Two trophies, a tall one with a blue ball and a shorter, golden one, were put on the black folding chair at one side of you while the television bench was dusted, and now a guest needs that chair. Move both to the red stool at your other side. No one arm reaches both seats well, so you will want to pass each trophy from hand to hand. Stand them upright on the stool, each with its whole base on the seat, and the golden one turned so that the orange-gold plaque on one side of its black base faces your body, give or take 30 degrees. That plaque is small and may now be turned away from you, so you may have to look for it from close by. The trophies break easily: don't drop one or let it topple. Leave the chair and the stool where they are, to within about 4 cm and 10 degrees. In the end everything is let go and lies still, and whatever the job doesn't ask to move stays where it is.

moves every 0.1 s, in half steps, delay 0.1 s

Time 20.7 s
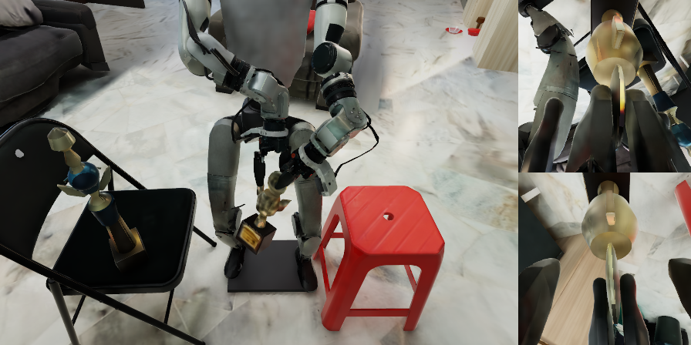C543 R508631385498588453568536564074e470565411 L511632381445583505447470420010e539573417

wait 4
L504500498e506496496
L514504495496500498492e510496498
L528508491492500494492e516498499
L543512486486502487492e520498501
L557516486485502483492e526500503
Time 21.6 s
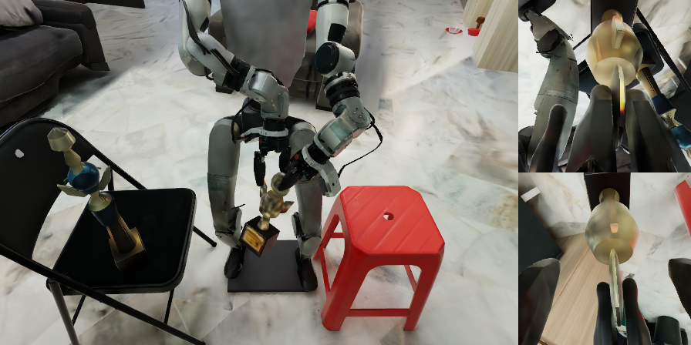C543 R508631385498588452567536564074e470565411 L515633380447585502447469421010e542573417

L569518487483502483492e532500505
L575518487481506481492e536498505
L582520493481508479492e540496506
L582522505485512479492e540496510
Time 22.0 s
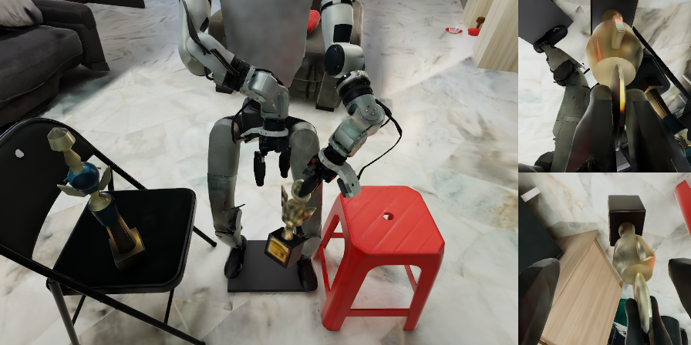C543 R508631385498588452567536564074e470565411 L527636379456590495442467425010e547573418

L586522513487514479492e541496514
L587520517489514482492e541494514
L587524531493516484492e541494518
L580524545497518486492e539496520
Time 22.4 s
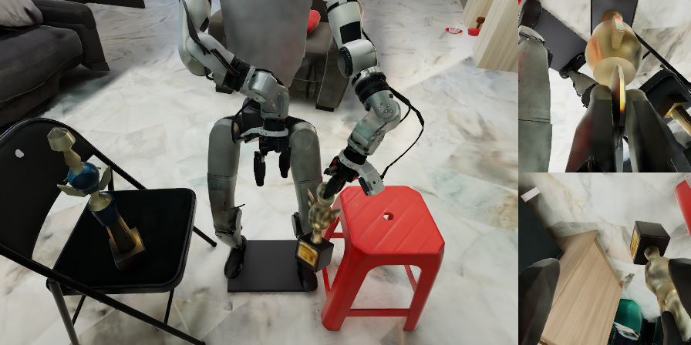C543 R508631385498588452567536564074e470565411 L542640381467594491432470433010e554572421

L586524555503518482492e539496524
L580518557505518484492e537494521
L570512553504514490492e533490517
L566512557506512492492e529492517
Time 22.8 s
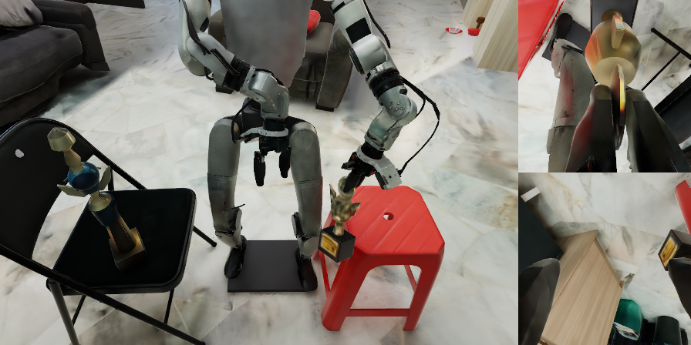C543 R508631385498588452567536564074e470565411 L557645392475597497422478441010e561571424

L556510558510510494492e525492515
L550506552510506494492e521492515
L546506544508504492492e518494513
L533504529506500494492e514496511
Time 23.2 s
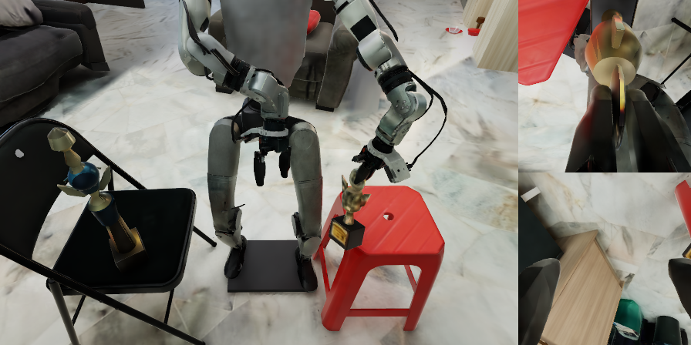C543 R508631385498588452567536564074e470565411 L564646400477597503419482445010e565570426

L518500511e508498504
L514498505
L514498501
L514498501
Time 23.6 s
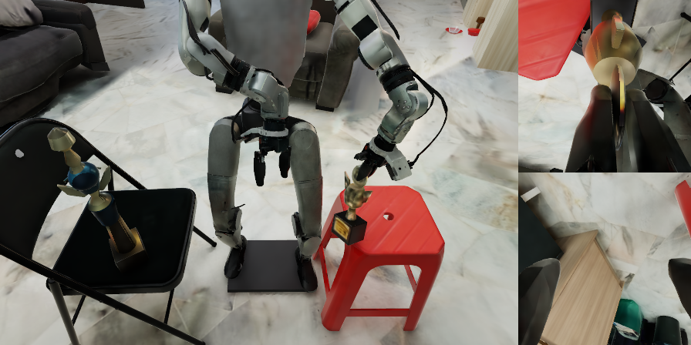C543 R508631385498588452567536564074e470565411 L566646403478597505418484445010e566570427

L514498501
L514498501
L512500500
L508500502
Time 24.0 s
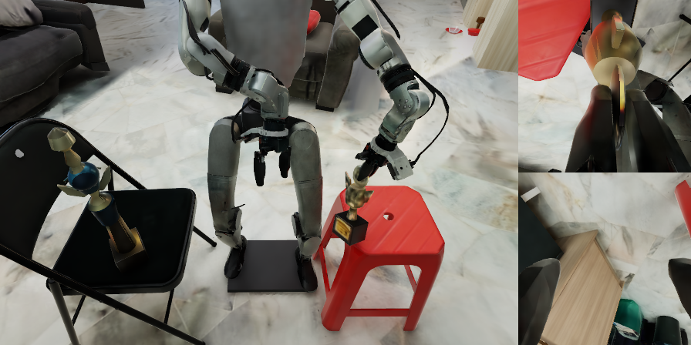C543 R508631385498588452567536564074e470565411 L566646402478597504418484445010e566570427

L506500502
hold
L506500502500508498492e502498502
L516496513500524494492e508496504
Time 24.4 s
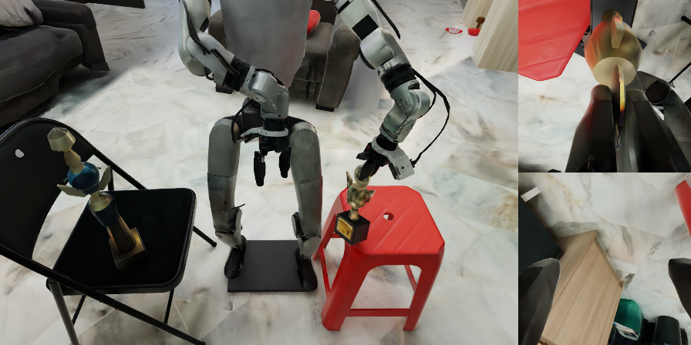C543 R508631385498588452567536564074e470565411 L567646403478598504418484444010e566570428

L533494527505546486492e516494511
L544492548513566482492e519490515
L545490568523578485492e519490515
L551490588533582485492e521488519
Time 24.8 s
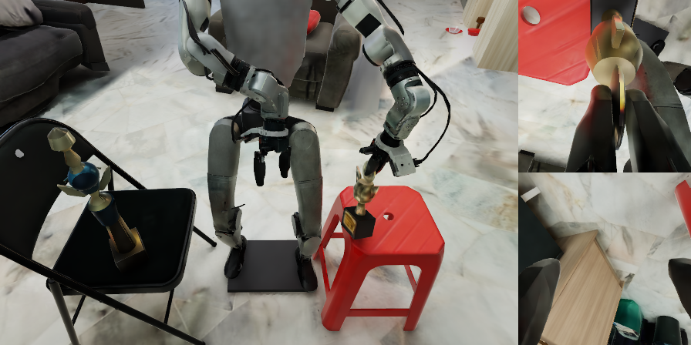C543 R508631385498588452567536564074e470565411 L573645407487599511406491468010e569568429

L550488594537574487492e521488519
L541488586534560491492e517490517
L529490565526540493492e512494512
L515496537516520497492e506498506
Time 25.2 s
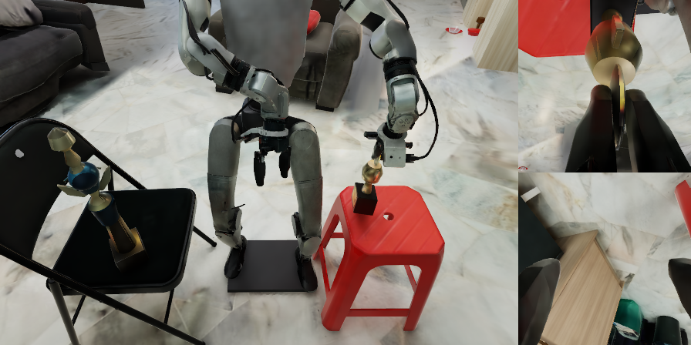C543 R508631385498588452567536564074e470565411 L580642421502595531400499508010e572566432

L507498516508508498492
L506500508
L506500504
L506500504
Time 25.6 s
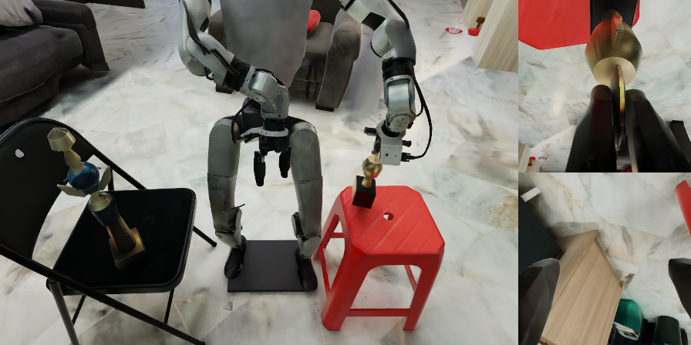C543 R508631385498588452567536564074e470565411 L581642424504594535401498515010e573566432

L504500502
hold
L504500502
hold
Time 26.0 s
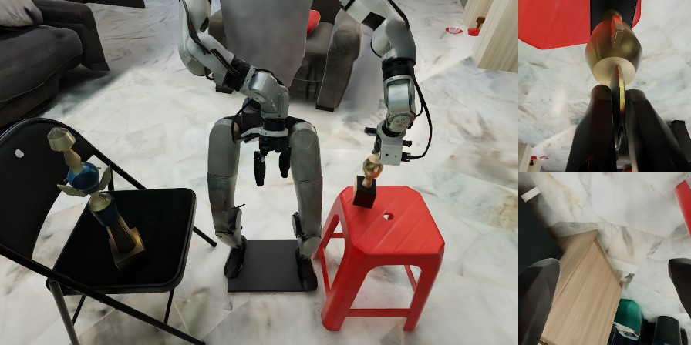C543 R508631385498588452567536564074e470565411 L581642424504594535401499515010e572566432

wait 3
L502512502500498498492
L502524502
L502522500
L506518498
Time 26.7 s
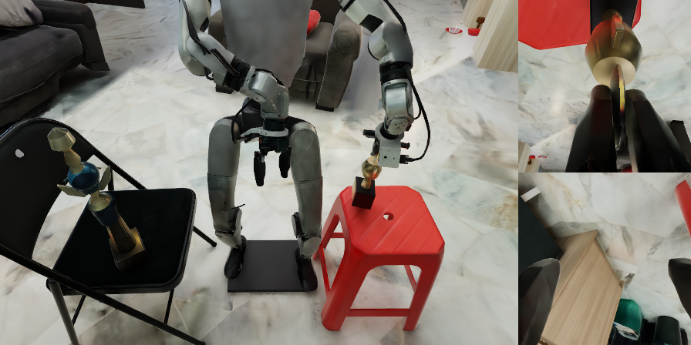C543 R508631385498588452567536564074e470565411 L580645424504593536401499514010e571568432

L508516498
L504518498
L504516498
L504512498
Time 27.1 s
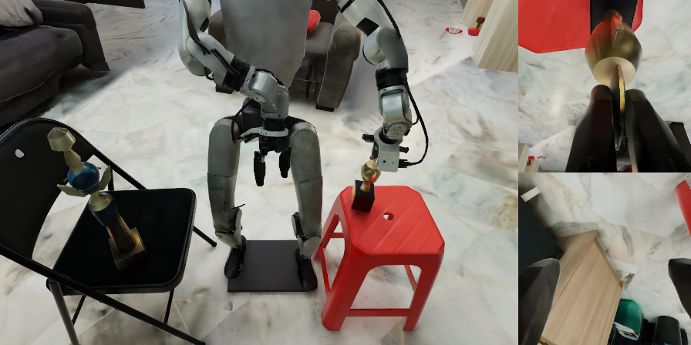C543 R508631385498588452567536564074e470565411 L580648424504593535401499514010e568570430

L506510500
L506508500
L504508500
L504506498500500498525
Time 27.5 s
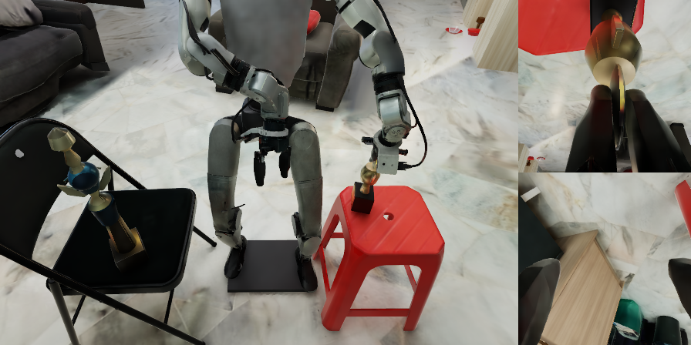C543 R508631385498588452567536564074e470565411 L581650424504593535401499514010e566571429

L504502500500500498525
L504500498500500500519
hold
hold
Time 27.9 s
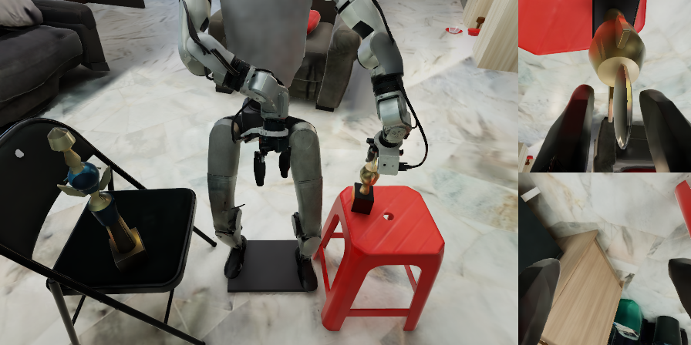C543 R508631385498588452567536564074e470565411 L581650424504593536401500513033e565571429

hold
hold
L500490498500502500539
L500478496500500500539
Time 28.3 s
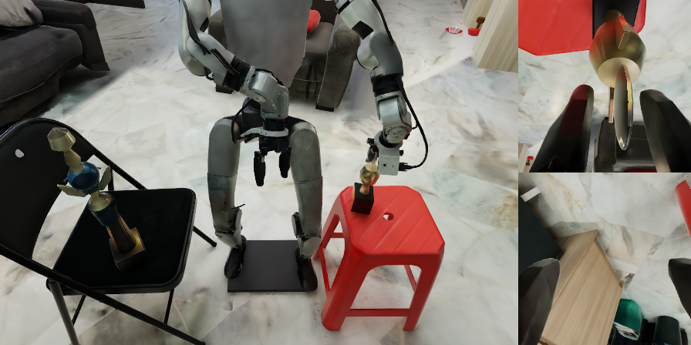C543 R508631385498588452567536564074e470565411 L581650424505593536401500514040e565571429

L496468492500500500525
L490468494500498502507
L488468494
L492468496
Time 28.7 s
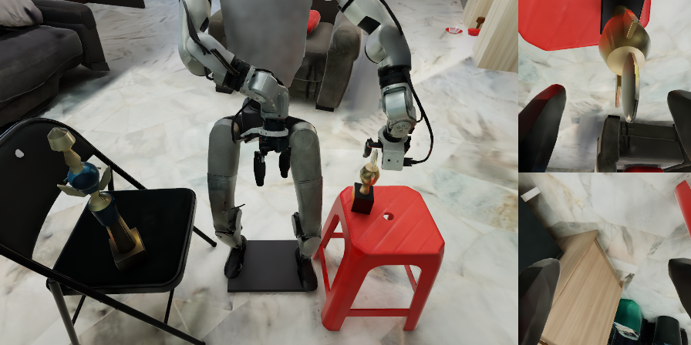C543 R508631385498588452567536564074e470565411 L583644423507593536401502514072e570567430

L490468494
L492470494
L492482496
L492492494
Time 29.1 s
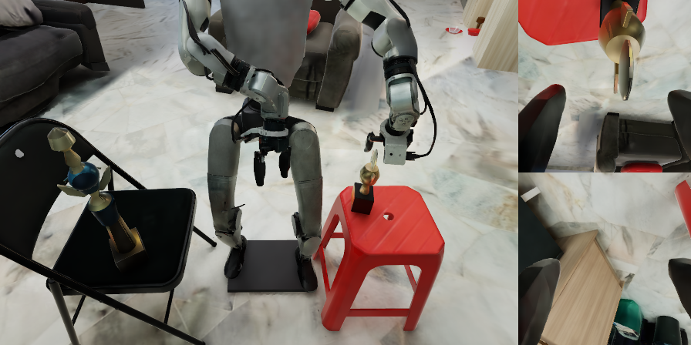C543 R508631385498588452567536564074e470565411 L582639422506593536401501514072e572565431

L494498494
L496498496
L496498496
L496498496
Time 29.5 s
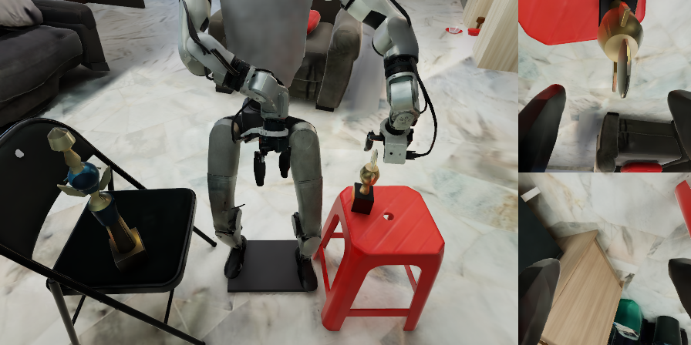C543 R508631385498588452567536564074e470565411 L582639422506593536401501514072e573565431

L496498498
hold
hold
hold
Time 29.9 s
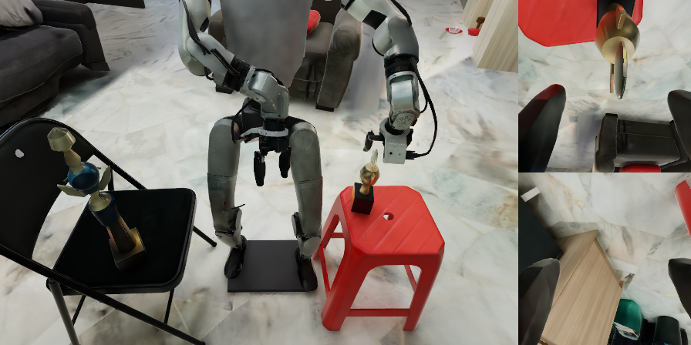C543 R508631385498588452567536564074e470566411 L581639421505593536401501513072e573564431

hold
R498500500502504498500e498502500
R494502498502514492500e488506504
R488502496503526482500e474514509
R475500485503542474500e457522514
R459498476501556468500e445526522
